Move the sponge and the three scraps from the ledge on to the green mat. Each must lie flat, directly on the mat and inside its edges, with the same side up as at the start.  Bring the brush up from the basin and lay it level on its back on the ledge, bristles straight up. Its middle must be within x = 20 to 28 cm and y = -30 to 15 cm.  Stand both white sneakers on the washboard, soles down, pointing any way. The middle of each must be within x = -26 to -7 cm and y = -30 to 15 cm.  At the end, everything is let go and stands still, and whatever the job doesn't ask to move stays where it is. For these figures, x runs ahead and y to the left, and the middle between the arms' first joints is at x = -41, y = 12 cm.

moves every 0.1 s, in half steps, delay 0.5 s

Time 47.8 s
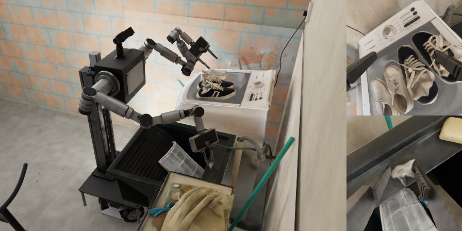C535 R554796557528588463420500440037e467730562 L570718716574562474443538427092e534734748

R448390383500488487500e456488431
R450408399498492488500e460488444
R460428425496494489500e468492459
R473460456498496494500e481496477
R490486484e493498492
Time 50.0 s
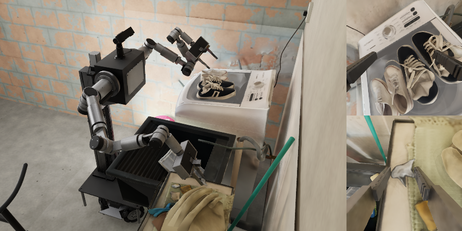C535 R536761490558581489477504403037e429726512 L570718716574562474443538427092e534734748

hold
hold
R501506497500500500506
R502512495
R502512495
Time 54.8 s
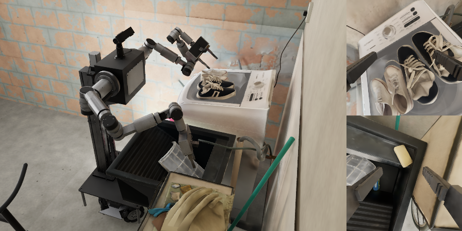C535 R529774531529595488496489401064e441712519 L570718716574562474443538427092e534734748

R403696578515504518500e490592553
R435614549509502512500e492556535
R473542519e497520514
R495508504
hold
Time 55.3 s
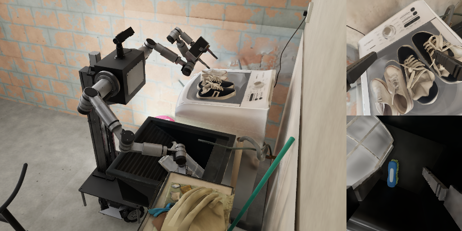C535 R515841557507599515500515401064e446738530 L570718716574562474443538427092e534734748

hold
hold
R501506504502500499517
R502512506502500499517
R502516506500498500518
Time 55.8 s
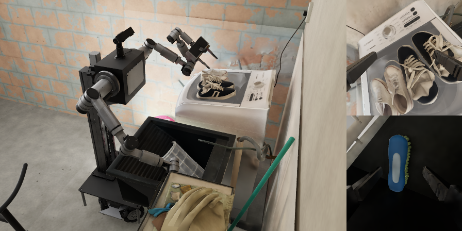C535 R504862566500598521498521402064e445750537 L570718716574562474443538427092e534734748

R499520504501498502510
R499520503
R499522503
R501522502500500500490
R501520502500500500490
R501512502500500500495
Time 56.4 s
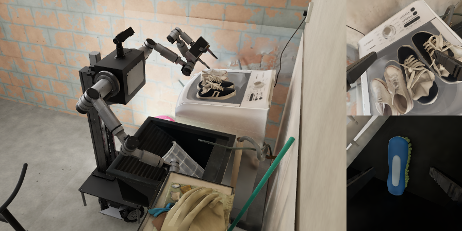C535 R505864566500598521499521402088e446751539 L570718716574562474443538427092e534734748

R500504500500500500460
R500500500500500500460
R500500500500500500460
R500500500500500500460
R500500500500500500470
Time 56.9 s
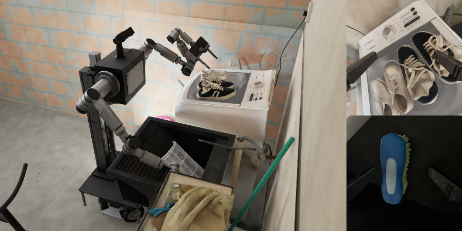C535 R505869566500598522499522402082e447753544 L570718716574562474443538427092e534734748

R500500500500500500480
R500500500500500500481
R498500501500500500481
hold
R503490497
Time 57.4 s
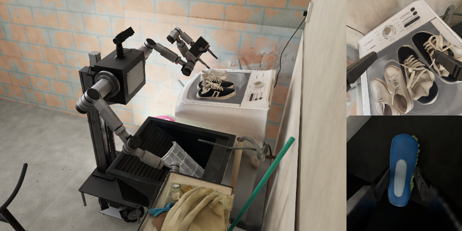C535 R505869567500598522499522402035e447754544 L570718716574562474443538427092e534734748

R508480497
R508478497
R509476497
R509474497
R509474495
R505486496
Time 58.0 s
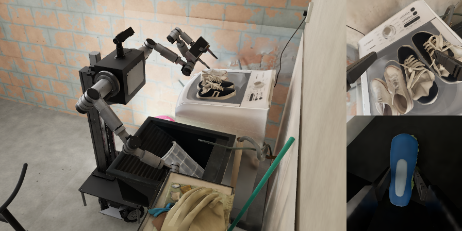C535 R505868567500598522499522402033e447753544 L570718716574562474443538427092e534734748

R502496499
hold
hold
R518464491501502497490e500484483
R554374467502502493490e504440452
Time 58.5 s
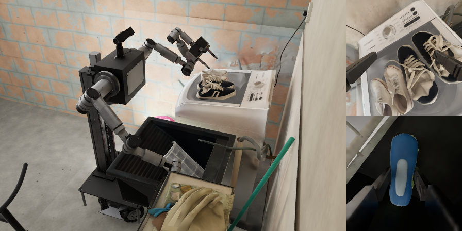C535 R508862566500598522499522402032e448750541 L570718716574562474443538427092e534734748

R579278443502502487490e502390425
R564234436499500485490e489368417
R532250441495498487490e478376429
R507338461495500491490e478420457
R500436483e490468484
R497490492
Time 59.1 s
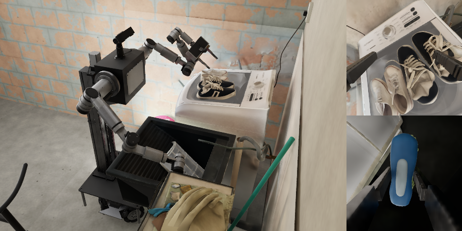C535 R517837560505597523499523403032e448740534 L570718716574562474443538427092e534734748

hold
hold
hold
R539498496496508495490e519502517
R614496486492528484490e553506551
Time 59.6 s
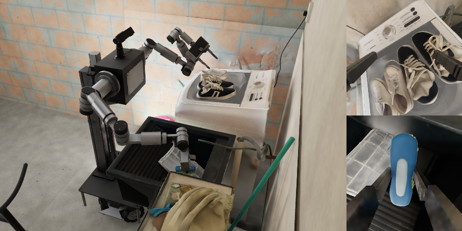C535 R521801551511597520501520402032e445720522 L570718716574562474443538427092e534734748

R649496484491542480490e569506577
R611498495493532486490e557504569
R540500500496512495490e521502528
R507500502
hold
hold
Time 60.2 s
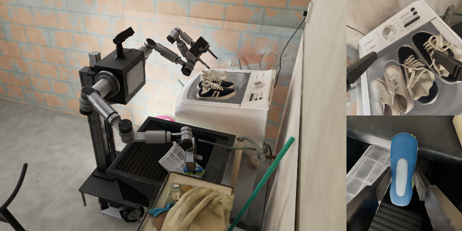C535 R536801549520597514488517402032e450721527 L570718716574562474443538427092e534734748

hold
R504506499
R506512498
R506512500
R506514498
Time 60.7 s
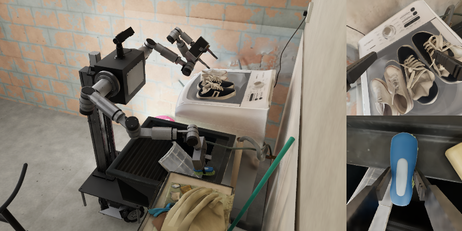C535 R546800549526596510479516403032e457721535 L570718716574562474443538427092e534734748

R506514498 Le503494520
R506514498 Le504494524
R504506501499498498523
R500502500500498500523
R498502501500500500515
hold
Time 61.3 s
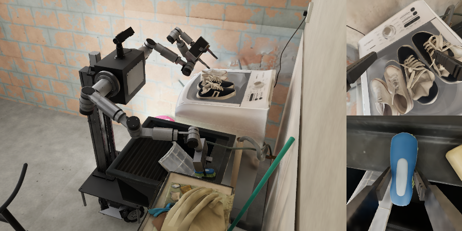C535 R547803548526596510478516404032e458722537 L570718716574562474443537427092e534734748

hold
hold
hold
R498500501493504488500
R496500501488506473500
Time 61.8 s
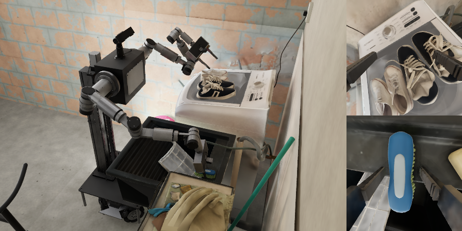C535 R548804548526596510479515403053e458723538 L570718716574562474443537427092e534733750

R493500505488504468500
R490502497486504469500 Le502494518
R491500499485504469500 Le504492522
R491502499486506469500
R493500498486506469500
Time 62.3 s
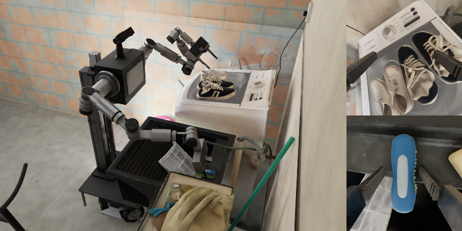C535 R548804549533594506478514403053e454724533 L570718716574562474443537427092e534733751

R492500501486504469500
R492500501486504469500
R492500501486506469500 Le503490526
R492500503486506469500 Le504490528
R491502503487506471500
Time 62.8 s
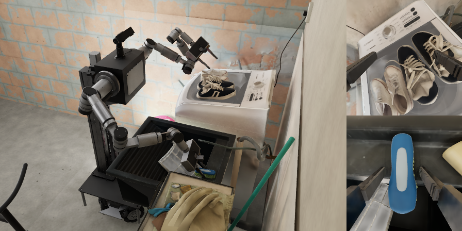C535 R546804549562578491475508403053e440730521 L570718716574562474443537427092e535732753

R492500503485504471500 L500500500500500500481
R492500503486504473500 L500500500500500500481
R492502503491504482500 L500500500500500500490
R495502504494502483500 L500500500500500500479e503490526
R495500504493502481500 L500500500500500500480e501490527
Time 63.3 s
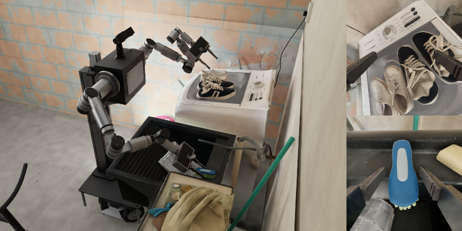C535 R545803549580557479472504404053e433739520 L570718716574562474443537427092e535731756

R493502505493504481500 L501500502500500500490
R495502504496502489500
R495502504494502489500 L499500498500500500482
R496498501494502483500 L499500498500500500483
R493502505494502483500 L500500500500500500491e501492521
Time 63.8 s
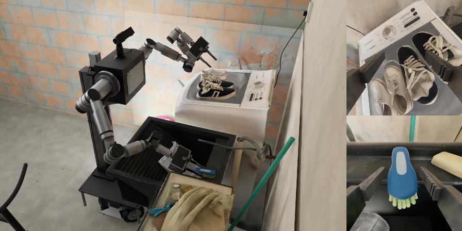C535 R543803550589535472469501405053e428752524 L570718716574562474443538427059e535730758

R495500504495502487500 Le502490523
R497498503496502489500
R494498502496500489500
R495498504495500487500
R497498503496500489500
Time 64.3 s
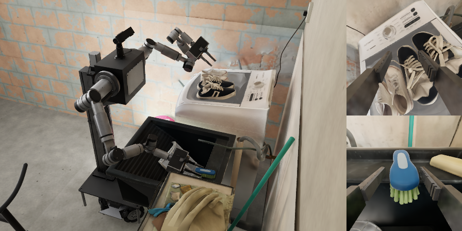C535 R542803550592520467467500406053e425759529 L570718716574562474443537426042e535730759

R495498504496500489500
R496498501497500491500 Le500494517
Le501494515
hold
hold
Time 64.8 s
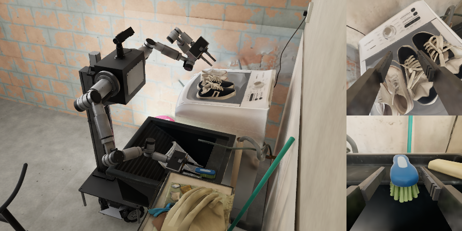C535 R542802550594509466466500406053e423764533 L570718716574562474443537427040e536729761

hold
hold
R499500498
R499500498500500500461
R499500498500500500461
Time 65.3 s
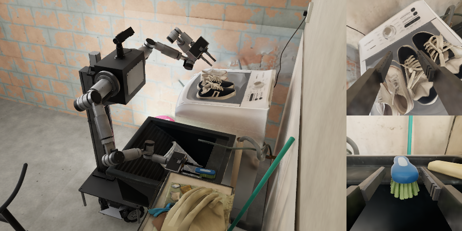C535 R541802550594504466466500406053e423766535 L570718716574562474443538427040e536728763

R500500500500500500472
R500500500500500500482
R500500500500500500483
R500500500500500500483
R499488498
R500476500
R500476500
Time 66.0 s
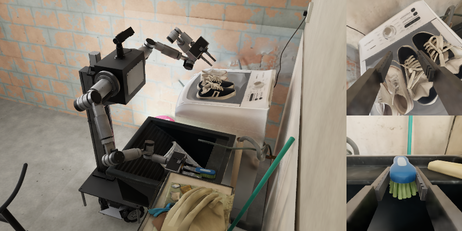C535 R541802551594504466466500406033e423766535 L570718716574562474443537427040e536728763

R500488500459498515490
R499498498415496531490
R500500500406496534490
R502498499406496534490
R502496499406496534490
R502496499405496533490
R501500502408496534490
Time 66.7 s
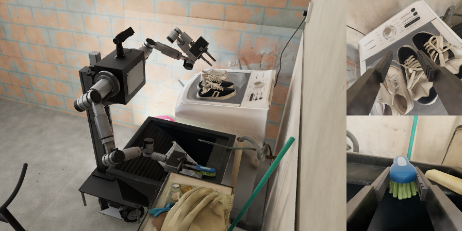C535 R541798551594504467468476408033e424763532 L570718716574562474443537427040e536728763

R500498500408498534490
R500498500405496533490
R501500502406496534490
R501498502406496534490
R501498502408496534490
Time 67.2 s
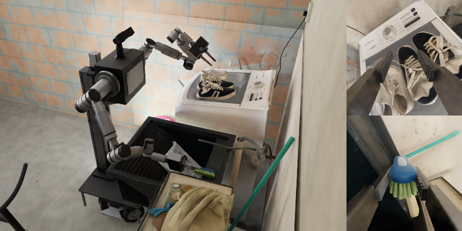C535 R540799550594505466493406467033e432756531 L570718716574562474443537427040e536728763

R503498501406496534490
R500500500406496534490
R500500500406496534490
R503498501408496534490
R501498502449498519490
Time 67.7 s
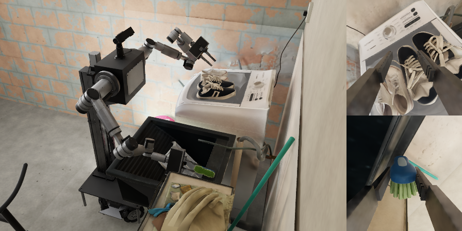C535 R540799551594505466524420554033e440749532 L570718716574562474443537427040e536728763

R501498502490500502490
hold
hold
hold
R502510499
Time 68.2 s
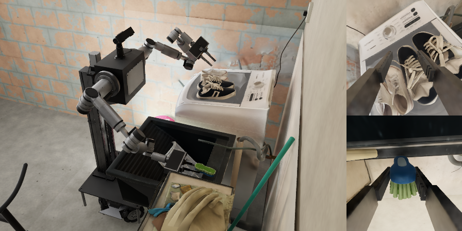C535 R540799550594505465535497594033e448742535 L570718716574562474443537427040e536728763

R504520499
R502522499
R502522499
R502518499
R503514501
R500510500
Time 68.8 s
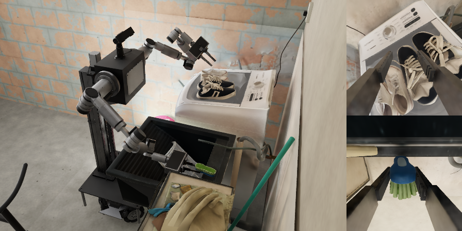C535 R541799550594504465535500594033e449743536 L570718716574562474443537427040e536728763

R500510500
R500508500500500500524
R500502500500500500524
R500500500500500500516
hold
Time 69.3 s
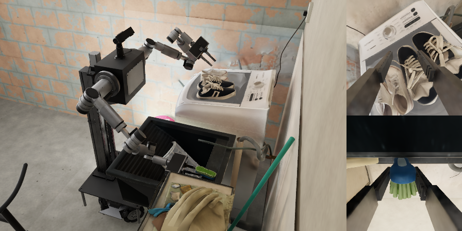C535 R541804550594504465535500594033e449746538 L570718716574562474443537427040e536728763

hold
hold
hold
R491496503
R483494506
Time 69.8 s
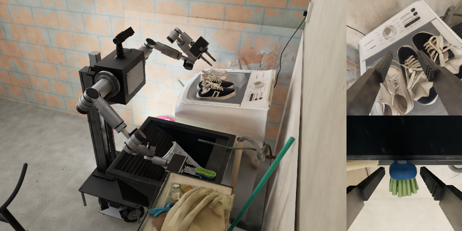C535 R542805550594503465535500594056e449747539 L570718716574562474443537427040e536728763

R483494506
R485496506
R483492506
R479486508
R481486507
R483486506
R482482504
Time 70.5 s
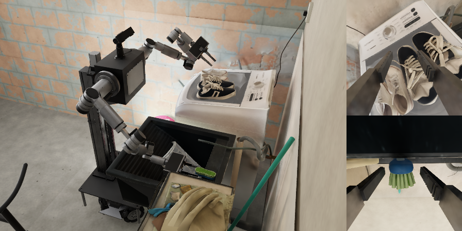C535 R539804552594504465535499594056e448747538 L570718716574562474443537427040e536728763

R486482503
R492488503
hold
hold
hold
